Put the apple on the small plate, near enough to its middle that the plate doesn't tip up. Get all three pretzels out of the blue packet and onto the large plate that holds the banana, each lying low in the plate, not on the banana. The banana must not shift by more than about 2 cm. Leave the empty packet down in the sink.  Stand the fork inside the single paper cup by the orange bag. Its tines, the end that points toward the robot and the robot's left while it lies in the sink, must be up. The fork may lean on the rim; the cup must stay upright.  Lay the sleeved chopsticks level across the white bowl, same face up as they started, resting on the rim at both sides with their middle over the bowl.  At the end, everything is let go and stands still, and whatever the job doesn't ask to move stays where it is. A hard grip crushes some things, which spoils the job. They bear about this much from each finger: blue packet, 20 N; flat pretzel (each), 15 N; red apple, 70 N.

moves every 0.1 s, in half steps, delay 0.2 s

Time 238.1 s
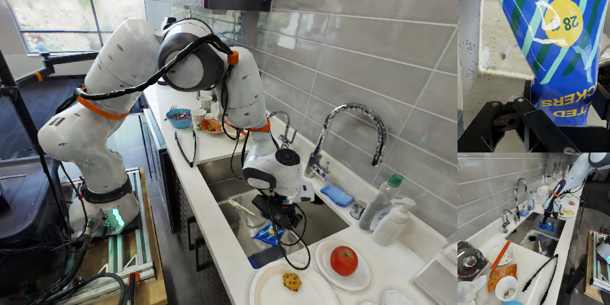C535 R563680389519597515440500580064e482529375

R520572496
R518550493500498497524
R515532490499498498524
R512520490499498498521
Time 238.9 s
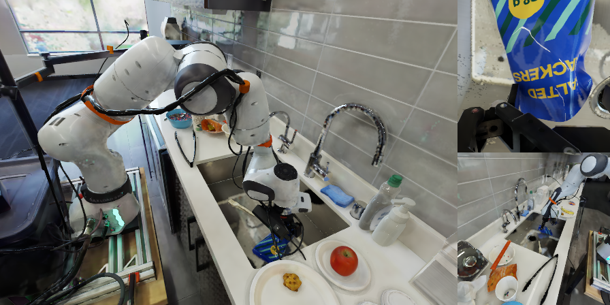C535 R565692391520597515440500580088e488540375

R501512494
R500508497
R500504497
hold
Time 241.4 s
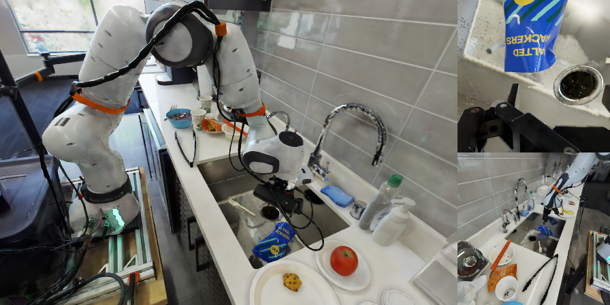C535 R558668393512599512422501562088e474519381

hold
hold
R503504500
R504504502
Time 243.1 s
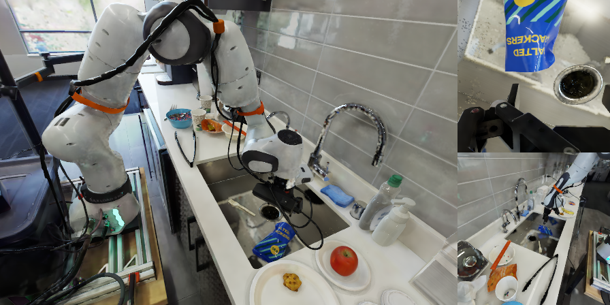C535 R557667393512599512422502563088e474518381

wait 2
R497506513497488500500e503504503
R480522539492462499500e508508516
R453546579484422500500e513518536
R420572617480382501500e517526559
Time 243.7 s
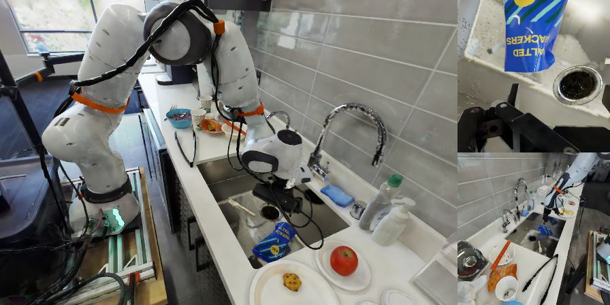C535 R557667394512599512421502561088e474519382

R385590647476350502500e517534579
R361598659476330502500e513538592
R347596651478324502500e509538596
R348584626484332503500e501534590
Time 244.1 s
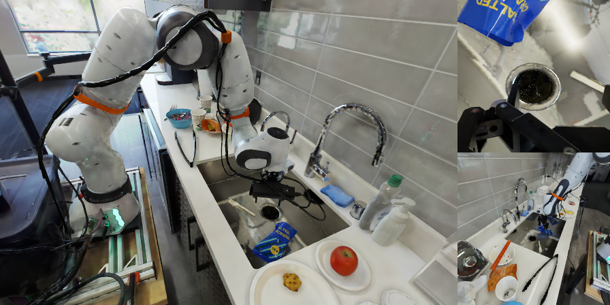C535 R546677411505600507400505507088e476522388

R368566592487356503500e497528575
R408544549491396502500e494518553
R455520514494438499500e494506531
R487506490496466498500
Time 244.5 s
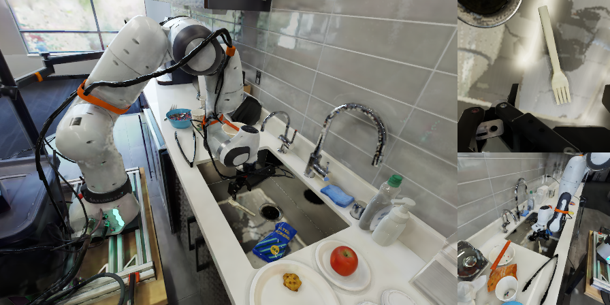C535 R522690434500600502426501433088e478528401

R504498479496482498500
R505496481496488498500
R503496485496492498500
R501496486499494498500
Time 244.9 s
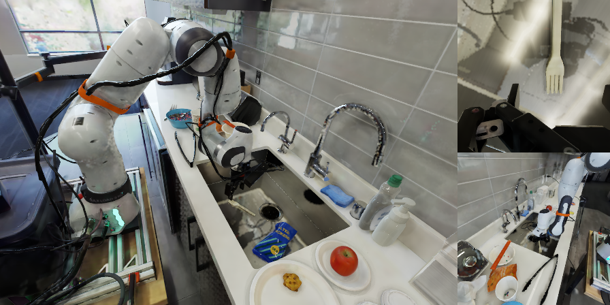C535 R518692436499600501439500421088e477529404

R501494489
R499494493
R496494495
R496494498
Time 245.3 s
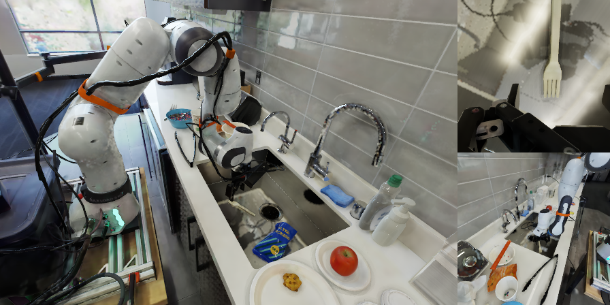C535 R519693435500600500441500419088e477529404

R497494500
R498494501
R500494500
R500496500
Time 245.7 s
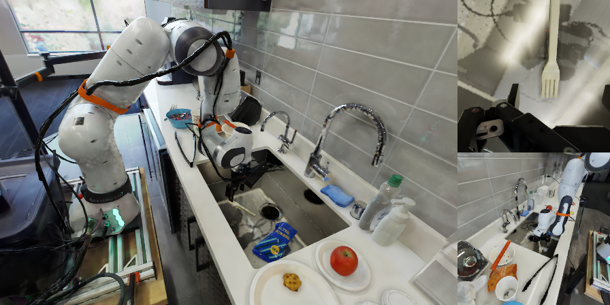C535 R519692434500600500442500419088e477529404

hold
hold
hold
hold
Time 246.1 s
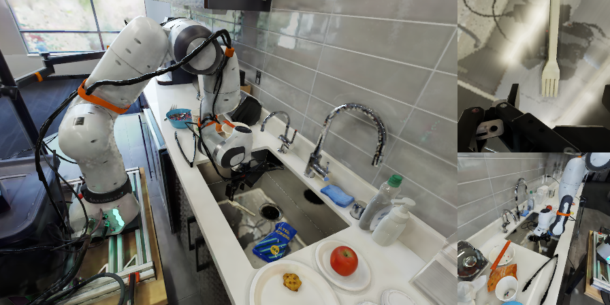C535 R519692434500600500442500419088e477528404

hold
hold
R492524509498500501460
R487542516498500501460
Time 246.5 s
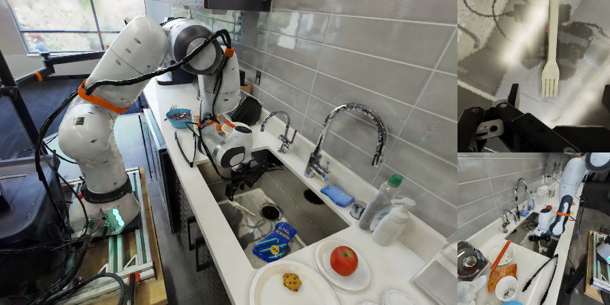C535 R519692434500600500441500419088e477528404

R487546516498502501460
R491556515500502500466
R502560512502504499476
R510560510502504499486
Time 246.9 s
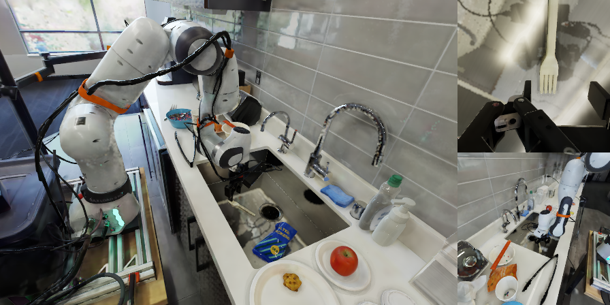C535 R516694435499600499442499418058e477530406

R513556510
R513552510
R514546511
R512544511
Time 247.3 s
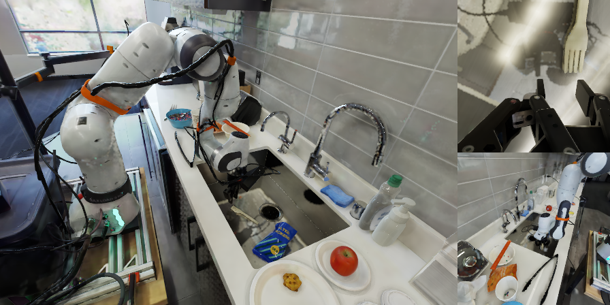C535 R515699435499600500443499418039e479534408

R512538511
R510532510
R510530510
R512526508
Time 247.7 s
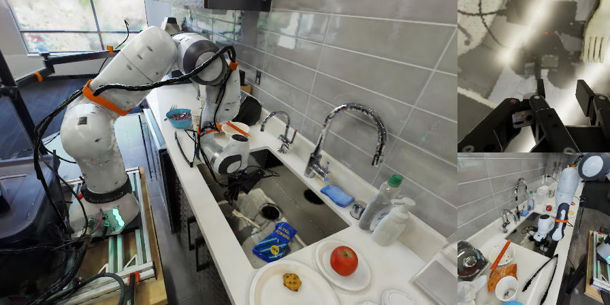C535 R515702436499600500443499418039e480537409

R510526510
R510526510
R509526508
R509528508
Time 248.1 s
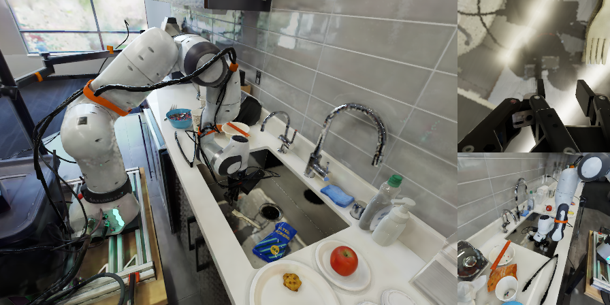C535 R516703436499600500443499418039e480538409

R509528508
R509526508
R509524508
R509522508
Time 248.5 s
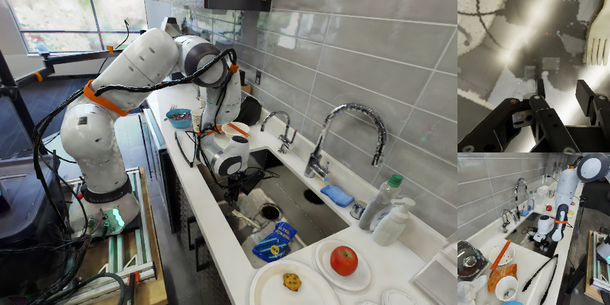C535 R516704436499600500443499418039e481538409

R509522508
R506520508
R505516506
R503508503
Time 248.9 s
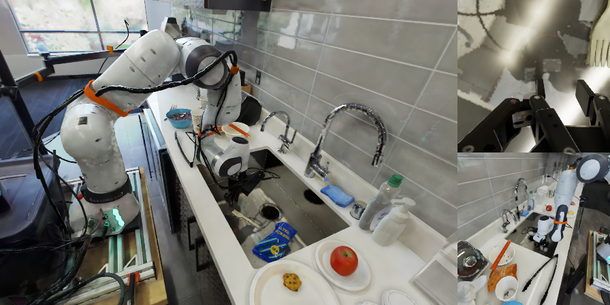C535 R516705436499600500442499419039e481539410

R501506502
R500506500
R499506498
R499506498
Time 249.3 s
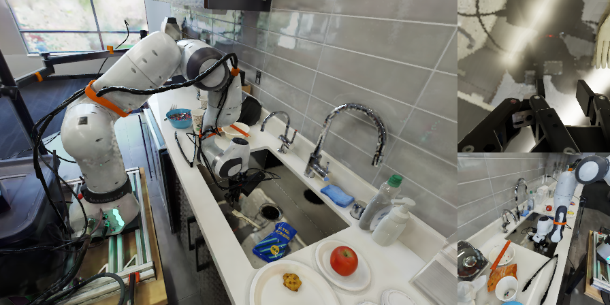C535 R517706437500600500441500419039e481540410

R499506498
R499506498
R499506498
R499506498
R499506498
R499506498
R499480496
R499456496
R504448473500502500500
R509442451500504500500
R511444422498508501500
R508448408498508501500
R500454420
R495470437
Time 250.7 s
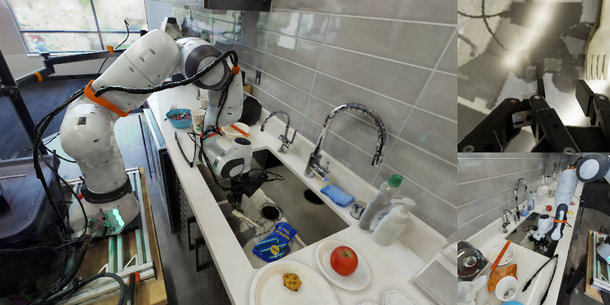C535 R520704432501600500438501422039e482539407

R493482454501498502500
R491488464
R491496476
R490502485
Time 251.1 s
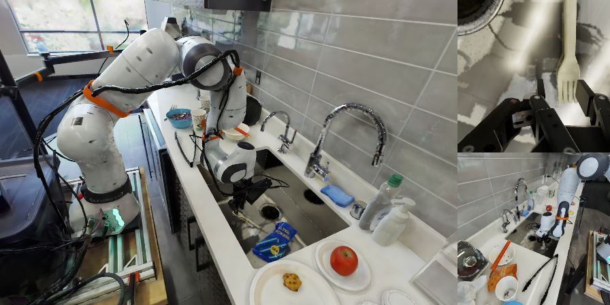C535 R522703423500600499434500425039e483538402

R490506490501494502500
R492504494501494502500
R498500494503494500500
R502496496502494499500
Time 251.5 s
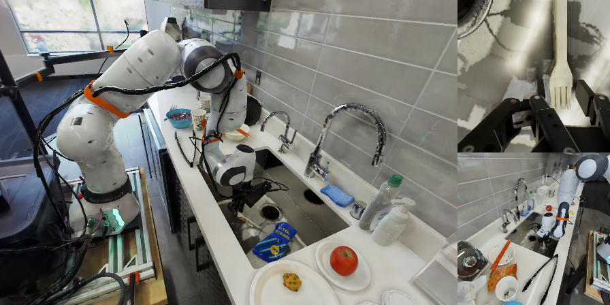C535 R521705421500600499434499425039e484539402

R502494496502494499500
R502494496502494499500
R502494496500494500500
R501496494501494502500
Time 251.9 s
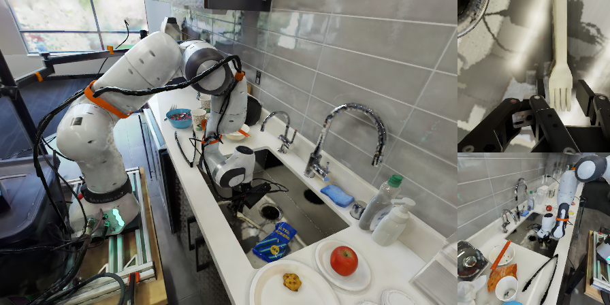C535 R521706421500600499434499425039e485540402

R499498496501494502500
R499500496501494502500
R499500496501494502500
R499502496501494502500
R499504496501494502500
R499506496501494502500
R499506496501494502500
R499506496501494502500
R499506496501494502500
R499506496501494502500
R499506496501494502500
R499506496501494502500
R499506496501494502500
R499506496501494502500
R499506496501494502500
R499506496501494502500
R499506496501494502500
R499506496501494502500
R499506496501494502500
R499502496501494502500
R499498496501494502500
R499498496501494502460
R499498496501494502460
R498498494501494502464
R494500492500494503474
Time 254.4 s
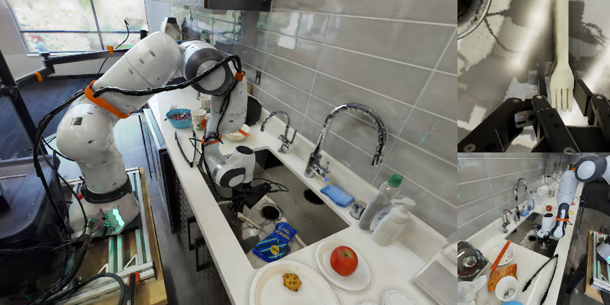C535 R521706421501600500434500425030e485540402

R492500491500494503475
R492500491500494503475
R492500491
R492500494
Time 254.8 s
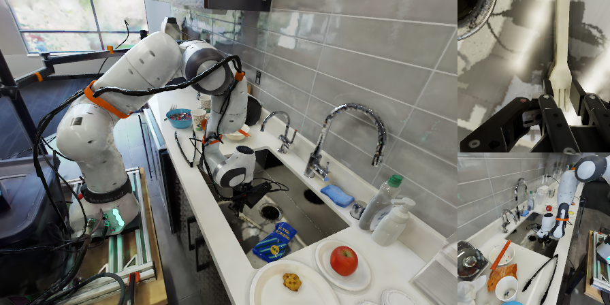C535 R522706421501600500435500424024e485540402

R492500494
R491500495
R490500498
R490500498
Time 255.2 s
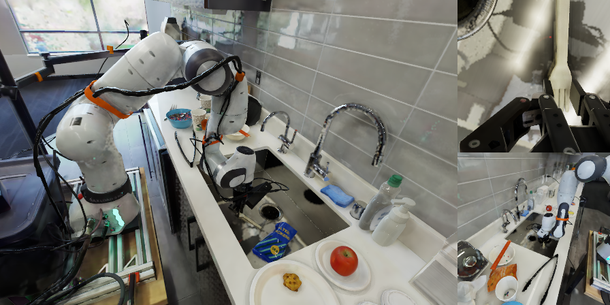C535 R522706421501600500436501423024e485540401

R490500498
R490500498
R490454503
R488408507
R486362514
R491324523
R494346518
R488340517
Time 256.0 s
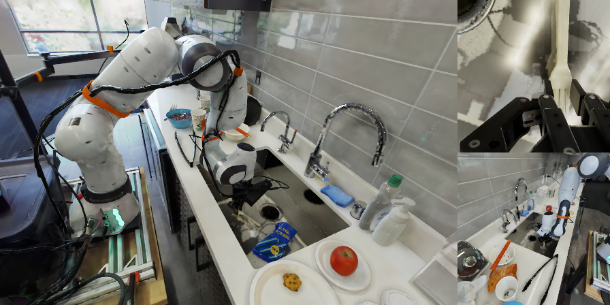C535 R521700421499600500436500423024e482535399

R483338517
R481328521
R483360514
R483352514
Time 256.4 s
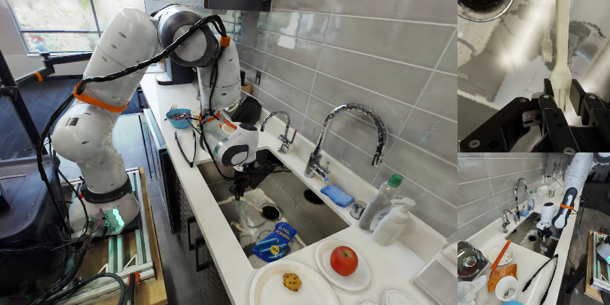C535 R521681425499600500437499422024e473520394

R479348515
R478332520
R479318522
R481356515
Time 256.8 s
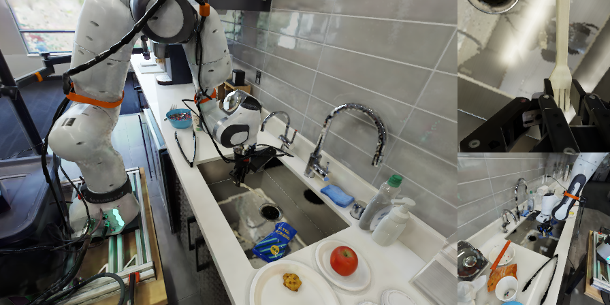C535 R520664428498600500437499423024e461508391

R479356515
R478400508
R481430505
R484456503
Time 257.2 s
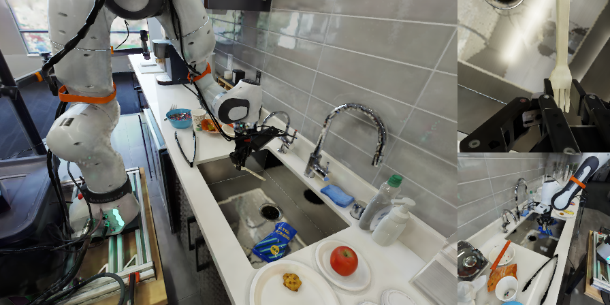C535 R519645430499600499437498422024e447500389

R487472503
R488476504
R491476505
R495480504
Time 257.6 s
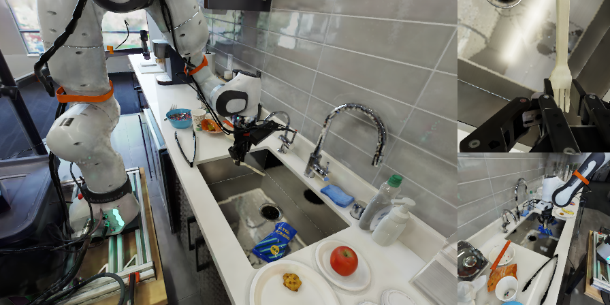C535 R518640430499600499437499423024e441498389

R497486503
R498494501
hold
R501504502
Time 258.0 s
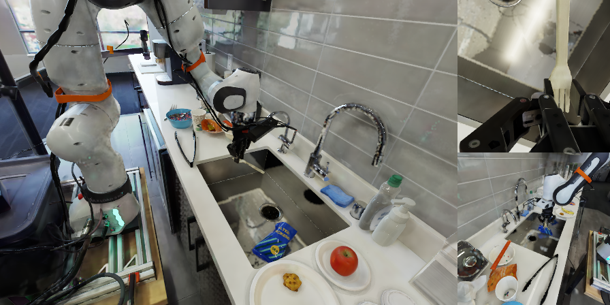C535 R517637431500600500436500423024e438497389

R503504503
R503504503
R503504503
R503504503
R503504503
R503504503
R503504503
R501504507e507502502
R500502518504502502490e507502502
R498500535508504504490e509504505
R495496558514506504490e509504508
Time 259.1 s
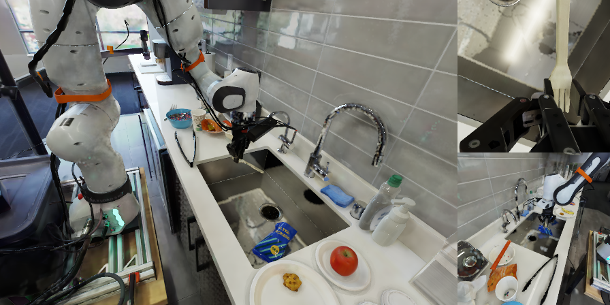C535 R517637431500600500436500423024e438496389

R492494582518508506490e512506511
R485490602523508509490e514506514
R479488620527510511490e518508516
R473484635530510514490e521510519
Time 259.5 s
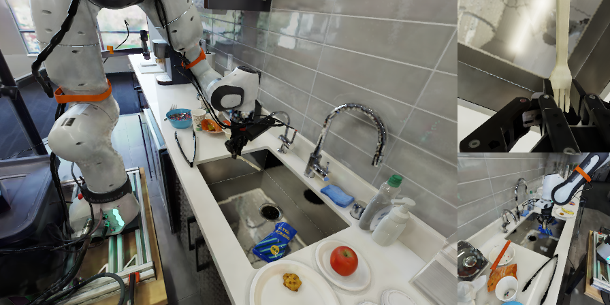C535 R514637439497600507433503425024e438497390

R468480647534512516490e522512521
R461476658536512519490e523512522
R453470667539512522490e525514524
R445464673540514524490e524514527
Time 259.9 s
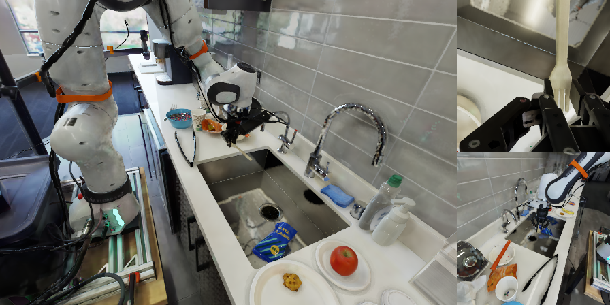C535 R509634459491597523429510431024e439497392

R439458679541514526490e524514527
R432452679541514528490e523516528
R428446677542514530490e523516528
R425440671544516532490e523516528
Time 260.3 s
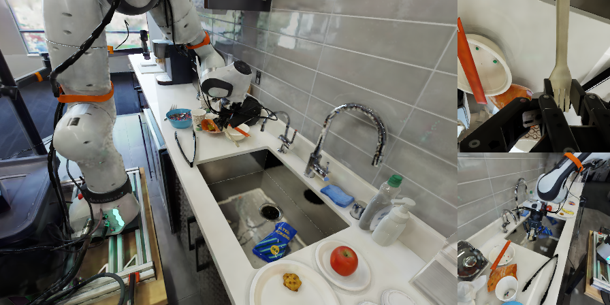C535 R498628485482588544422515439024e440499396

R425436664542516533490e523516528
R426434656539516532490e520516528
R425434646536516532490e520516528
R429434635535516531490e520516528
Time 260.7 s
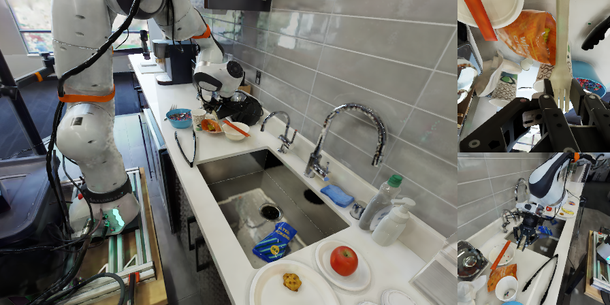C535 R484618511473572564415514449024e441500400

R432438622532514530490e519516526
R439442606528514529490e517516525
R449448593524512527490e518516522
R458454578520510525490e516514520
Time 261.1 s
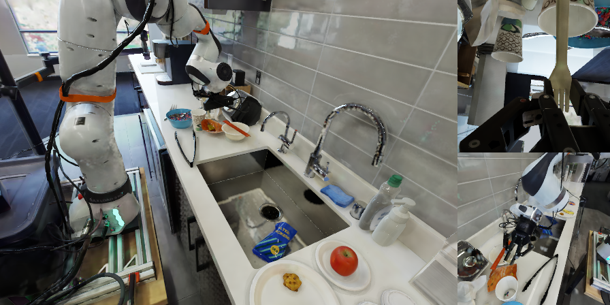C535 R471607532469554578410509458024e442502404

R466464563516510520490e515512516
R477474547513508516490e514512514
R488486530509506511490e513510510
R500498516503504507490e512508506
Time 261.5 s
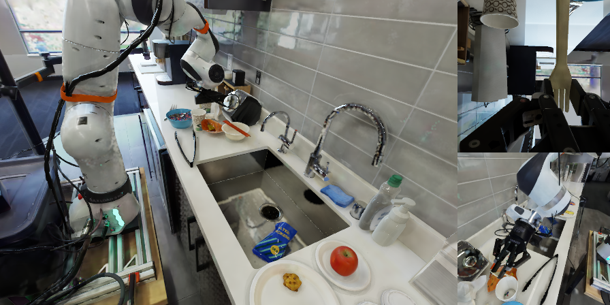C535 R462599544467541585407502463024e442503406

R508504506
R510508502
R508508501
R508508501
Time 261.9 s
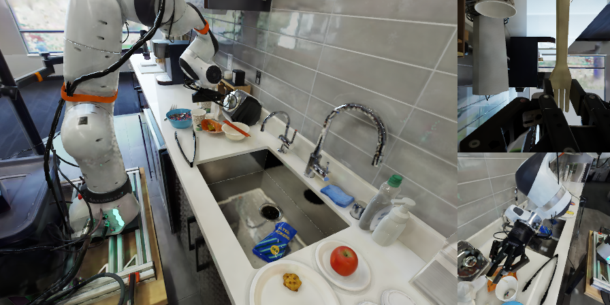C535 R460597547467537587407500464024e443503407

R508508501
R508508501
R507506499
R506504498
R504502499
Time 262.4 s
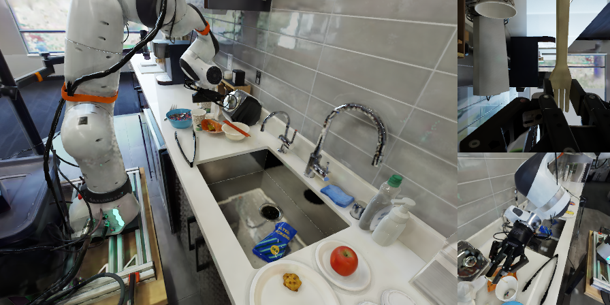C535 R461597547467537587406499465024e444504407

hold
hold
hold
hold
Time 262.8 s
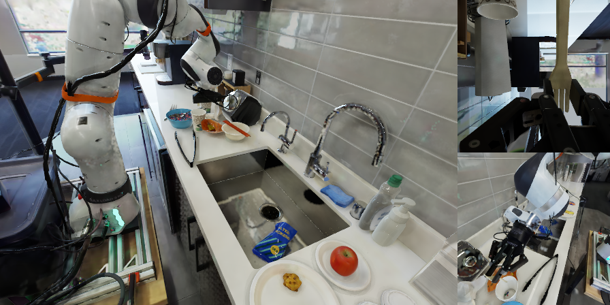C535 R461598547467537587406499465024e445504408

R499528498
R499552498
R499576498
R500590500
R501596502
R504594505
R506592508
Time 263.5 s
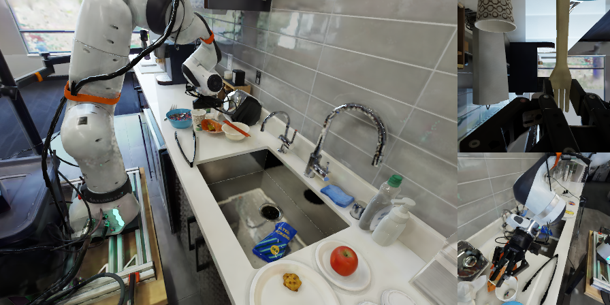C535 R461607546466537586407499464024e449507410

R508592509
R506584511
R506578511
R503562510
